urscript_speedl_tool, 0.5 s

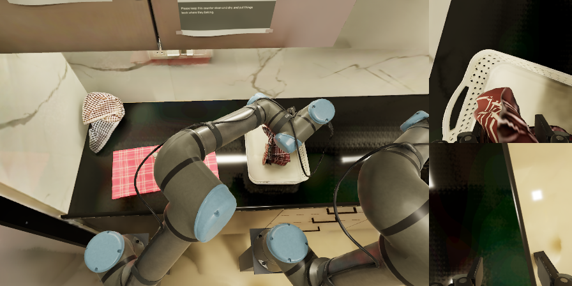R 760 856 331, 0 100 0, -16 0 -99, 60. L 338 880 574, 4 92 40, 36 36 -86, 54. Camera 1024, 1 87 49, 100 -1 0

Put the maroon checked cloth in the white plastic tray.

speedl(in_tool([0.000, 0.000, 0.000, 0.00, 0.00, 0.00]), a=5) # right
rq_move(81) # right
speedl(in_tool([-0.004, 0.002, 0.045, -0.11, -0.05, 0.01]), a=5) # left
rq_move(204) # left
